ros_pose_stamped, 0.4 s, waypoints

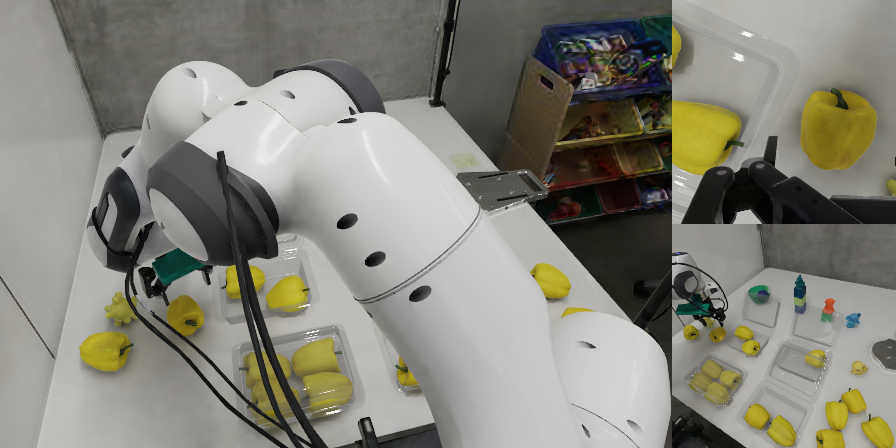R 590 338 110, 1 0 -100, -39 92 0, 85. Camera -112 214 860, 73 -19 -66, -26 -97 0
pose: {position: {x: 0.5896, y: 0.3382, z: 0.1100}, orientation: {x: -0.200, y: 0.980, z: -0.001, w: 0.003}}
gripper: {position: 0.0855}

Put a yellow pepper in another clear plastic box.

pose: {position: {x: 0.5992, y: 0.3577, z: 0.1206}, orientation: {x: -0.177, y: 0.984, z: 0.002, w: -0.002}}
gripper: {position: 0.0858}
